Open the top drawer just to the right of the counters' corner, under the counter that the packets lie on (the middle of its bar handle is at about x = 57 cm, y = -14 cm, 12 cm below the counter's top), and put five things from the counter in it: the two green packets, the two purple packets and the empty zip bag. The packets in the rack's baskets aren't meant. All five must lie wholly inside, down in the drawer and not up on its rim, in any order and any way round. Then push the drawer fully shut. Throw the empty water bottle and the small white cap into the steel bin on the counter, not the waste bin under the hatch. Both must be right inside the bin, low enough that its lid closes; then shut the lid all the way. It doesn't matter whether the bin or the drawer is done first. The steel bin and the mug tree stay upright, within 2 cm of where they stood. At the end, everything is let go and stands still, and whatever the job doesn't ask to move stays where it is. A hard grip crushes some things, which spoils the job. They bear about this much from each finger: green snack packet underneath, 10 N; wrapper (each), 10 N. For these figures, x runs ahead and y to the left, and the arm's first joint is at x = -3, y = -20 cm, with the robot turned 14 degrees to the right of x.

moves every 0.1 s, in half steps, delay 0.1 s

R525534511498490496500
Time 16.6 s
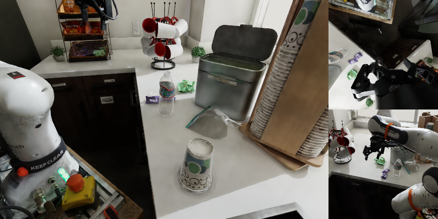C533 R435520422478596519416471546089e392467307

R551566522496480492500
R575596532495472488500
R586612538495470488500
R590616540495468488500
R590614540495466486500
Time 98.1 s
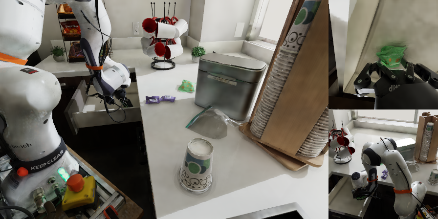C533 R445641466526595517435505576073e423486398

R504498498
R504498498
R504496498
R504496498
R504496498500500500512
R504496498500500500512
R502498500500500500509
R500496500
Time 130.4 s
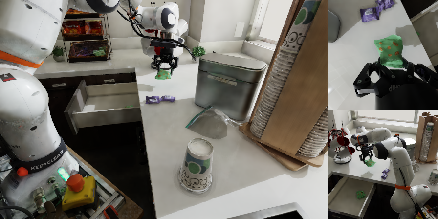C533 R499588477492598479407500536075e444491392

R420496508
R415494510
R413494510504500498500
R403496513
R422496508
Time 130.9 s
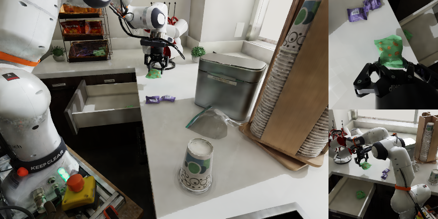C533 R484588481492597479406499533075e439487392

R417496510504500498500
R413496512504498498500
R403496515
R422494508
R419496510504500498500
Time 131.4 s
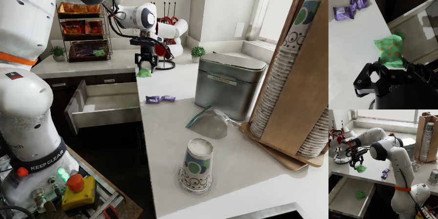C533 R470588486493597479405499530075e435486393

R415496510506500498500
R405496513506498498500
R422496508
R420498508
R415502510504500498500
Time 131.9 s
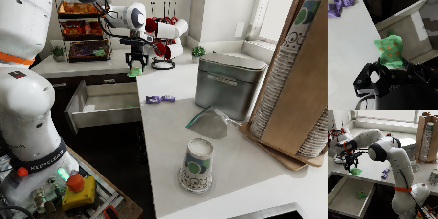C533 R455589490493598479404499527075e430485394

R407506514504498498500
R424504508
R423512510504498498500
R421520512
R413526516504498498500
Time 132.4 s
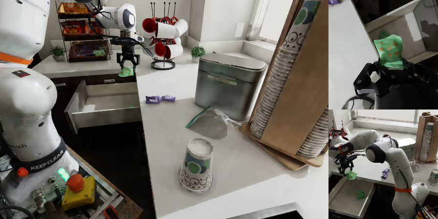C533 R443590493494598479403499524075e426485396

R431524513
R439544513504498498500
R449562512
R451576512504498498500
R462590508504496496500
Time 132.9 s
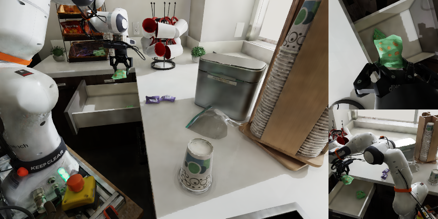C533 R432597495494598479402499521075e424487399

R474598505504496496500
R488600501504496496500
R496574500504498496500
R498572500504498496500
R500574500504498494500
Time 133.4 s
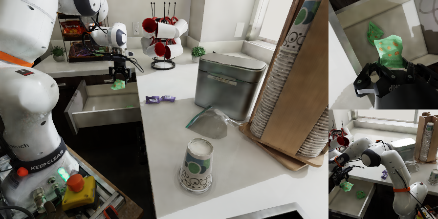C533 R429614496494597479402498519075e424494404

R500584500504498494500
R500568498504500494500
R498568500504500494500
R498562502504500494500
R498558502504500494500
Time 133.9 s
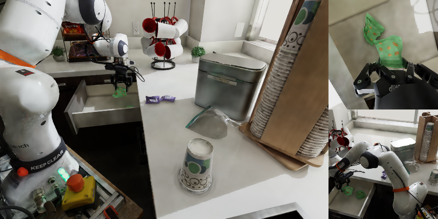C533 R429628495494597479402498519075e425500408

R498554504504500494500
R498546506504500494500
R498532508504500494500
R498526510504500494500
R498520510504500494500
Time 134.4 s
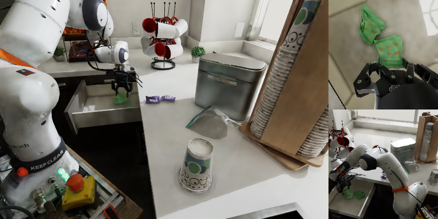C533 R429636495494597478402498519075e426504410

R498520510504500494500
R498520508504500494500
R500522508504500496500
R500522508504500496500
R500516508504500496500
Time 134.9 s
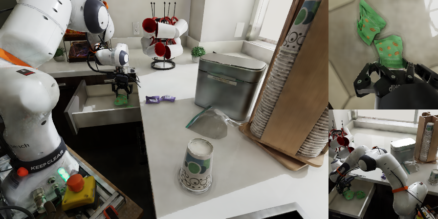C533 R429639495494597478402498519075e426506411

R498510510504500494500
R498504510504500494500
R498502510504500494500
R498502508504500496500
R498502506504500496500
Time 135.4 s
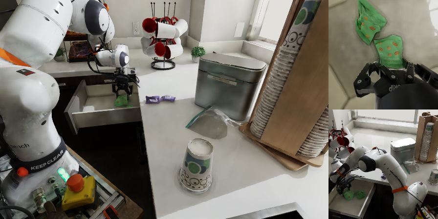C533 R429641495495598479402499518075e426507411

R496502504
R494502502
R494500498
R496500496
R496498494
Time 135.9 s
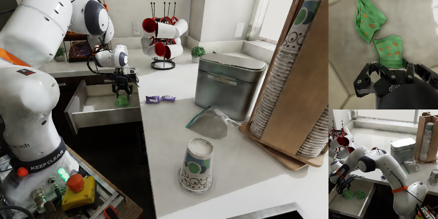C533 R429641497496598480402500518075e425508412

R498498494
R498498494
R498496496
R500496496
R502494498
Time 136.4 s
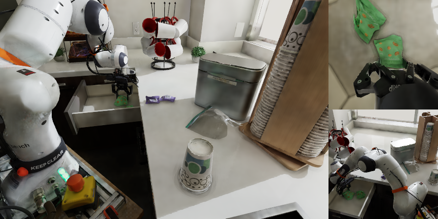C533 R428641496496598480402500518075e425508412

R502494498
R502494498
R500496498
R500496498
hold
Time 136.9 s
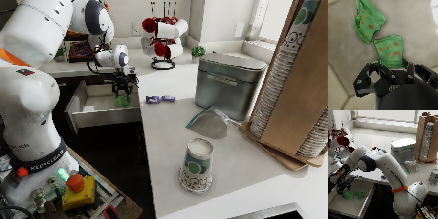C533 R429641496496598480402499519075e426507411

hold
hold
hold
hold
R500500500500500500514
R500500500500500500514
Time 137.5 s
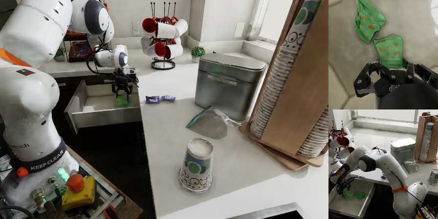C533 R429641496496598480402499519077e426507411

R500500500500500500511
hold
hold
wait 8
R502452498
R506404494
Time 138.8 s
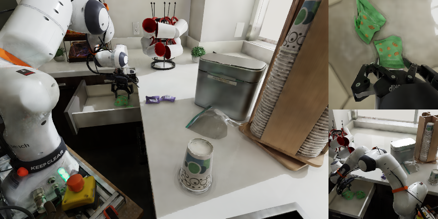C533 R429640496496598480402500519089e425504410

R515362479500510498500
R522340459500520498500
R533340434500536498500
R538348416502548498500
R547362400502554498500
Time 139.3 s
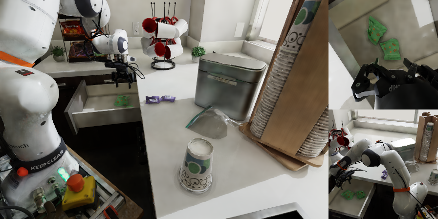C533 R435615493497599485405502531089e425490400

R553372392502556498500
R560388383502556498500
R564400377504554498500
R564418377504556498500
R564434381506556496500
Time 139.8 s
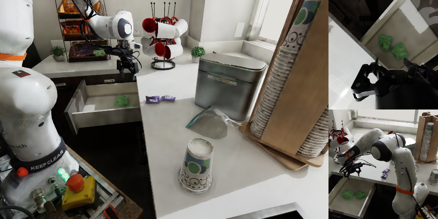C533 R449594474497599488421505561089e423473381

R564450385508558496500
R565460389510558496500
R572470385512558497500
R578476384512558497500
R578480386512558497500
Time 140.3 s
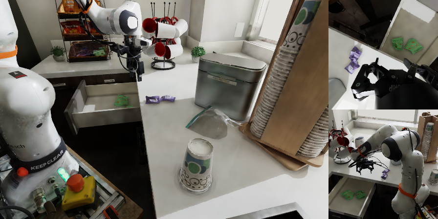C533 R466587451499600492447506585089e420464363

R575482391512558497500
R569482405512558495500
R564484415512558495500
R555484429510544494500
R551484436508530496500
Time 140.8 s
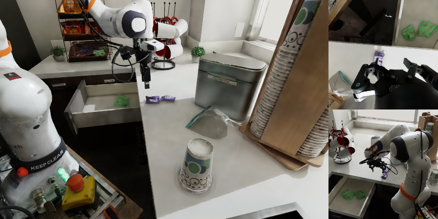C533 R480586431500600498480502598089e418460351

R542486452506518496500
R538486466504512496500
R529488479502508496500
R525490489502506498500
R520492497
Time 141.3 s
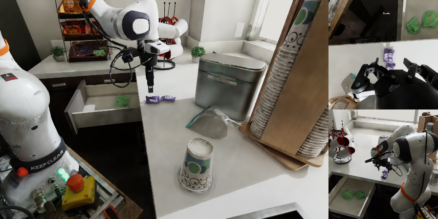C533 R485585423501600499488501599089e416460346

R518492503
R514492505
R514492507
R514492507
R514492507
R512492507
R510492506
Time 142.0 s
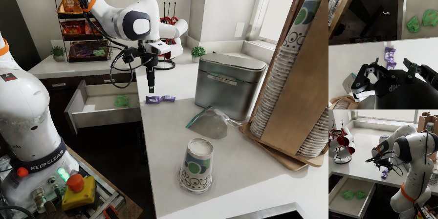C533 R486585422501600500489500599089e416460345

R508494506
R506496504
hold
hold
hold
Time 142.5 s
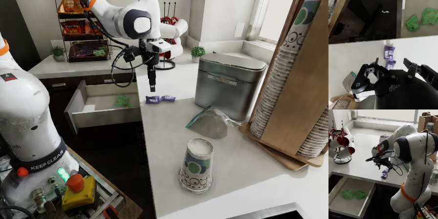C533 R487584423502600501489499599089e416460345

hold
hold
hold
hold
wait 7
R498526502500500500469
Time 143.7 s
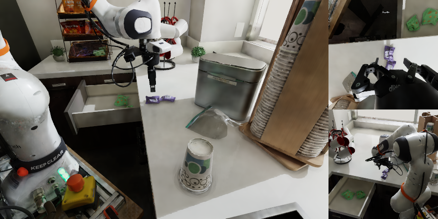C533 R487584423501600500489500599089e417460346

R496546502500500500469
R496562502500500500473
R498564504502500498483
R498556506504502498494
R498544506
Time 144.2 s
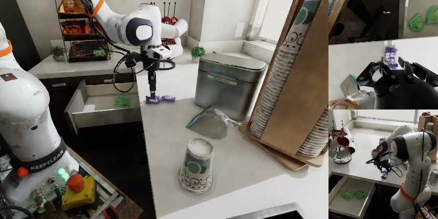C533 R487592423500600498489502599058e419461350

R496536506
R496528506506500498500
R494526504506500498500
R494524504506500498500
R494524504506500498500
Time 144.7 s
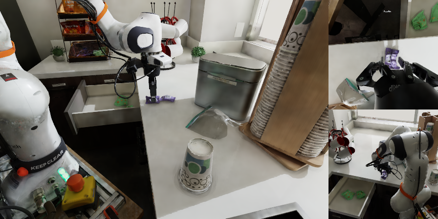C533 R487597423501600498490502599058e422462354

R494524504506500498500
R494520506506500498500
R494514506506500498500
R494508506506500498500
R494504506506500498500
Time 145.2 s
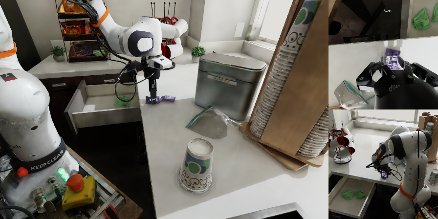C533 R487600423501600497490503599058e423462355

R492504506506500498500
R492504506506500498500
R492504504
R492502502
R494498500
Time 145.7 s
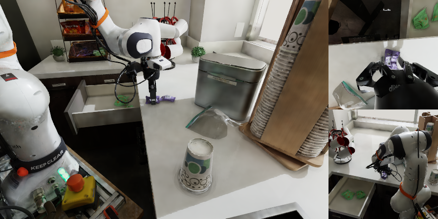C533 R487601423502600499490501599058e423462355

R496496500
R498496498
R498496498
R498496498
R500496498
hold
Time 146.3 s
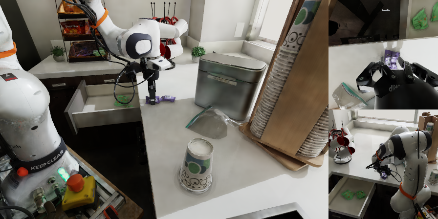C533 R486601423502600500490500599058e423462355

hold
hold
hold
hold
R500500498500500500487
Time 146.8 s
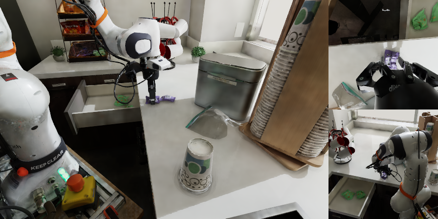C533 R486600423502600500489500599056e423462355

R500500498500500500487
R500500500500500500490
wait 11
R500482500
R500462500
R500428500
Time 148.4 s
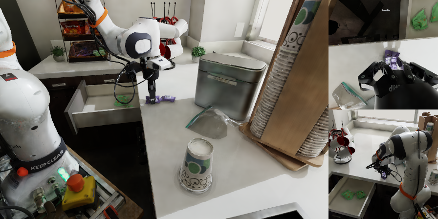C533 R486599424502600501489499599045e421461353

R498400498
R500414496
R500442496
R500474494
R502494494
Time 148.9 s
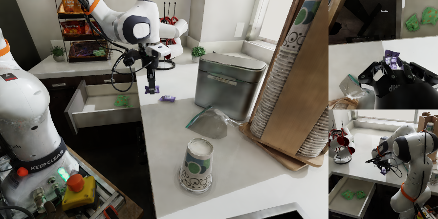C533 R486586424502600503490497599045e417460347

R502504494494500502500
R504502496
R506502498
R508500500
R508502502
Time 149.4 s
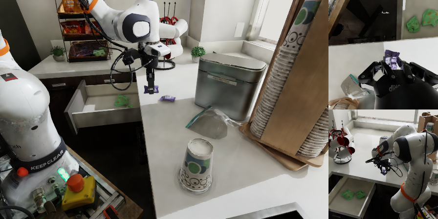C533 R485586423501600501489499599045e417460346

R508502502
R506502502
hold
hold
hold
